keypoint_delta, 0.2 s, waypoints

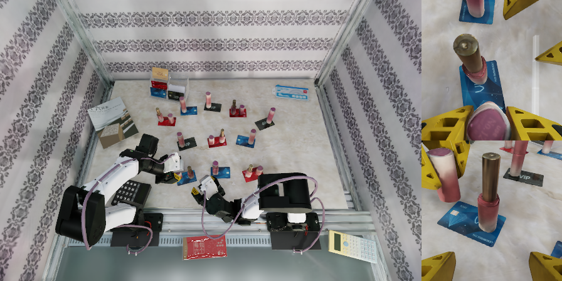R -53 912 314, -57 34 74, 78 -5 63, 57. L -147 886 349, 65 76 3, 8 -2 -100, 24. Camera 957, -1 87 50, 100 2 0

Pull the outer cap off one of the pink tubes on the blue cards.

R518484472564494567591488516 L501524504491507530494505482
